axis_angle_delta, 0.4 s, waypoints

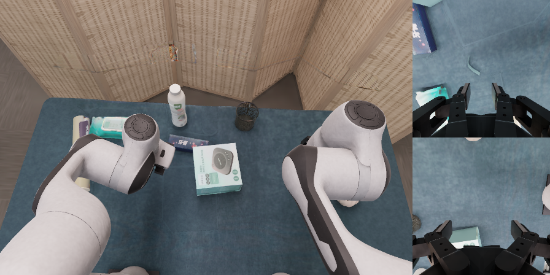R 332 -250 301, 0 0 -100, -100 1 0, 85. L 379 229 183, 9 18 -98, -97 25 -4, 32. Camera 75 24 1047, 43 0 -90, 4 -100 2

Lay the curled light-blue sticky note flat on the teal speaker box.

left position: 3.9 -1.6 -12.4; rotation: 0.59 -0.07 -0.81 15.1; gripper: 3.2
